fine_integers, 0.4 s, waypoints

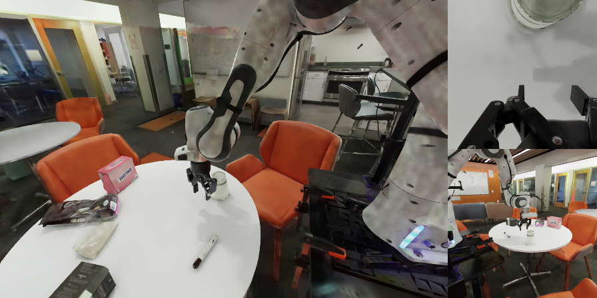R 587 -14 90, 3 8 -100, -95 32 -1, 64. Camera 294 451 587, 33 -81 -48, -93 -36 -4
58720,-1416,9009,-17943,24881,664,6437

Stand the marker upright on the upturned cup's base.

52369,14319,9111,-21365,26796,-4687,5037
